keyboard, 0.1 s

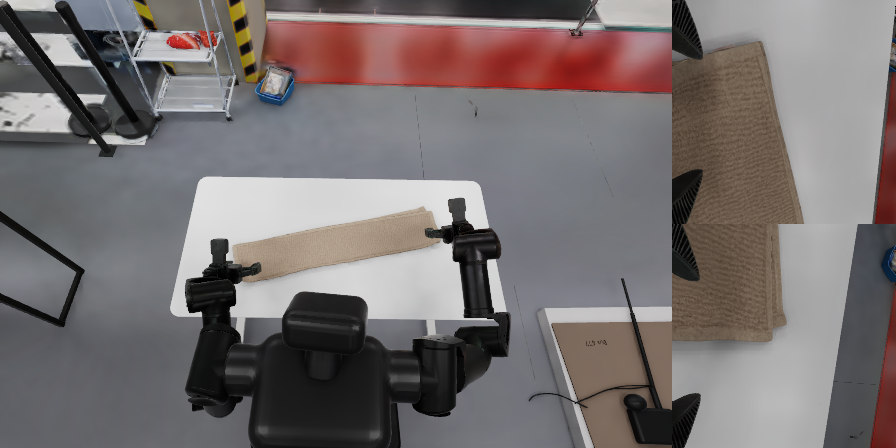R 416 1248 683, -3 79 62, 99 -7 15, 95. L -297 1273 546, 22 75 62, 98 -18 -13, 95. Camera 1332, 1 87 48, 100 -2 0

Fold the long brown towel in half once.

R> a1 w2 x3
